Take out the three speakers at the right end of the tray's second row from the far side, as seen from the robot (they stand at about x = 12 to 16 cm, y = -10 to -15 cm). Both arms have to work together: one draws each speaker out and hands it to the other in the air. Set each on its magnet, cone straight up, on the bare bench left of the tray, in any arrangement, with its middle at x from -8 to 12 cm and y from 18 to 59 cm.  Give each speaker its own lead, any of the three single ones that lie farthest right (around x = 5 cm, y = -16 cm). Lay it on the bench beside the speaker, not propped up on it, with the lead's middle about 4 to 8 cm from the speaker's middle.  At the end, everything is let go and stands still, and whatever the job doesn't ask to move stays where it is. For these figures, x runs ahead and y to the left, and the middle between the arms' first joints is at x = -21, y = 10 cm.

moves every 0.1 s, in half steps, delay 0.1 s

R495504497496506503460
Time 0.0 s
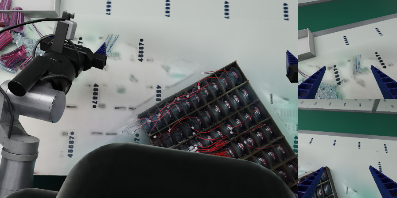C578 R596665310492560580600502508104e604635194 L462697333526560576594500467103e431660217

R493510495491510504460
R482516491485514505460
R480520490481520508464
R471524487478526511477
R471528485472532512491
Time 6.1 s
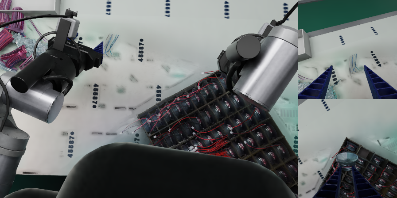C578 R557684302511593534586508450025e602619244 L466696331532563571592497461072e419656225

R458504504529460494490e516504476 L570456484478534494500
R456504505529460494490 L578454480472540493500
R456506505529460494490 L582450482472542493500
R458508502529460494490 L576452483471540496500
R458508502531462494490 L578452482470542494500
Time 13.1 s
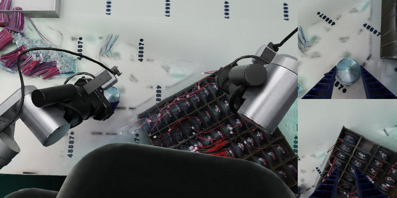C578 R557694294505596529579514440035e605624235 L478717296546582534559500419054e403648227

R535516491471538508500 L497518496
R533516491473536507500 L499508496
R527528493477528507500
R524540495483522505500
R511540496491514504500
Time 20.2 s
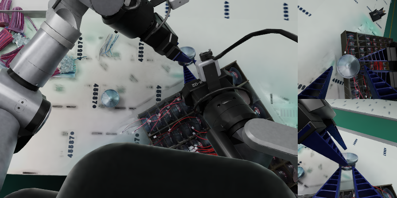C578 R529684310466549580592500540025e608625227 L528684315569571486535450421071e441636276

L514512497
L506506499
hold
hold
hold
L502502500500500500460
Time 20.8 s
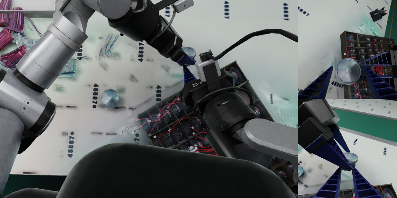C578 R529684310466549580592500539025e608625227 L530686314569571485535450421072e443637276

L500502500500500500460
L498502500500500500460
L500500498500500500460
L500500498500500500460
L500500498500500500460
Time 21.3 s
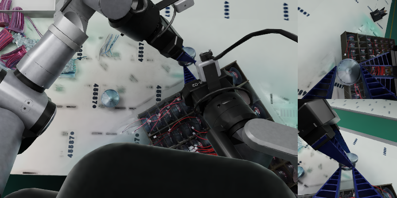C578 R529684310466549580592500539026e608625227 L530686315569571486535450421053e443637276

hold
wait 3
R498500502500500500514
R498500502500500500510
R500500500500500500508
R504502501
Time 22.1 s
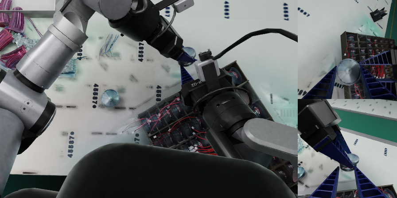C578 R528684310465549580592500540035e608625227 L530686315569571486535450421053e443637276

hold
R504504499
R509496486
R517490472496502501500
R522494467489512504500 L486488503
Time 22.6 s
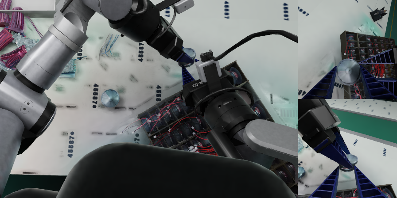C578 R529682308465549580592500540035e609624227 L530686314569571486535450421053e442637275

R526502468481522506500 L474480503
R525510473475528507500 L451486489507498503490
R529516480471534508500 L439496471511498504490
R527516484471536510500 L426516445516500507490
R527516484469536510500 L419526432518500509490
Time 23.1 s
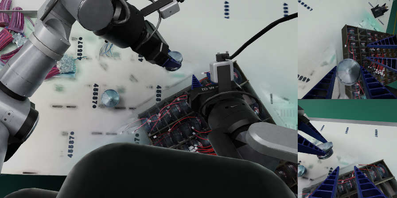C578 R537684302481563575598511515035e609623227 L519684310567573490537455419053e431640270

R529518482469536510500 L410536416520500508490
R530516486469538510500e485516515 L405536413522500508490
R532520486467538509500e483516516 L402538407522500510490
R532518486469540508500 L402536407522500510490
R534518485469540508500 L402536405522500508490
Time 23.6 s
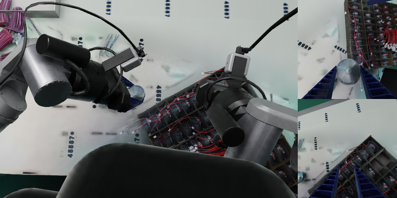C578 R544689296497582557595520477035e605626232 L495694289560580505541475413053e406645245

R531520484469538510500 L400536408522498508490
R534520485469538508500 L402540407520498510490
R533520483467538509500 L404544409518498511490
R532518486467540509500 L420556426514498507490
R534518485469540508500 L433568440507500507490
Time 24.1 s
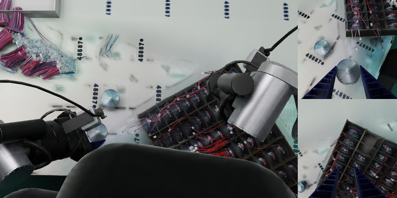C578 R551694292504595529579515441035e603626236 L470705267554581522544496410053e389632210

R531520484469536508500 L454568462
R531520484471536508500 L469564476500500502490
R524530487477530507500 L482546491
R520542488481524506500e495498507 L488534492
R510544490486514503500e497498505 L496516501
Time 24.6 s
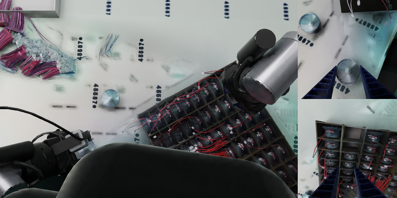C578 R558700288502600505557503418035e601627238 L461719260552582524544499410053e388627201

R511536494494506499500 L501504504
R501520494
R502510491 L498504500
R501506494 L496502501
R501506494 L496502499
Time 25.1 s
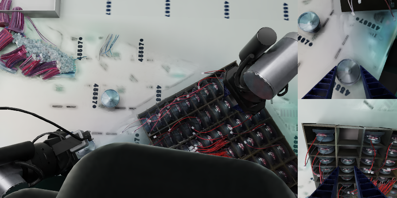C578 R559705288501600501553500415035e600627239 L461720260552582525544499410053e388628201

R501506494 L496502499
R499504496 L496502499
L496502499
L498502498
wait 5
R498510500 L498502498500498502519
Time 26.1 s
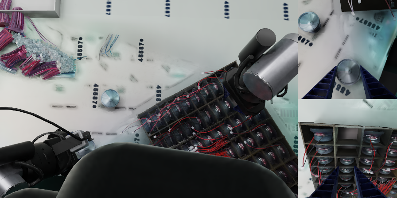C578 R559705287501600500553500415035e600628239 L461720260552582525544499410053e388628201

R498520498 L498502498500498502519
R497526496 L500500498500500500516
R499528496 L505496503
R500524498 L503498504
R502516498 L502498502
